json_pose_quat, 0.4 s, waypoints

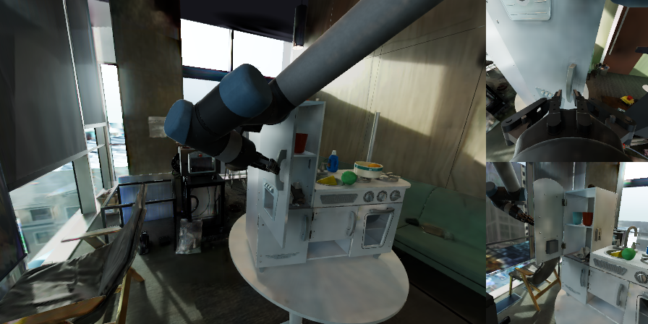R 478 206 616, 23 -86 -45, -97 -25 0, 26. Camera 49 492 754, 88 -41 -23, -41 -91 3
{"arm": {"position": [0.478, 0.206, 0.616], "rotation": [0.320, 0.675, -0.520, 0.414], "gripper": 0.026}}

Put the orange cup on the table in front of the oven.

{"arm": {"position": [0.391, 0.176, 0.652], "rotation": [0.236, 0.765, -0.428, 0.419]}}
